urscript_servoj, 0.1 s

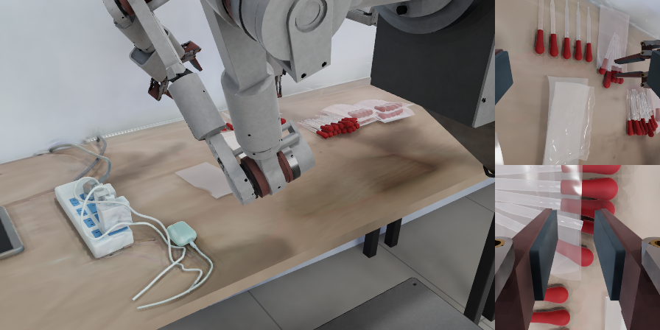R joints 158 -109 -92 -28 -4 98 110, 614 -59 39, -1 1 -100, -100 3 1, 23. L joints -107 -110 92 -121 -16 104 -23, 574 187 179, 47 -57 -67, 1 -75 66, 77. Camera -372 612 569, 74 -45 -50, -53 -85 -1
servoj([2.7662, -1.8998, -1.6123, -0.4888, -0.0745, 1.7090, 1.9147]) # right
rq_move(180) # right
servoj([-1.8736, -1.9196, 1.6007, -2.1046, -0.2815, 1.8217, -0.3931]) # left
rq_move(3) # left

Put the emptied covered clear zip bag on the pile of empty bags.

servoj([2.7703, -1.8909, -1.6554, -0.4751, -0.0305, 1.7019, 1.9318]) # right
rq_move(183) # right
rq_move(1) # left
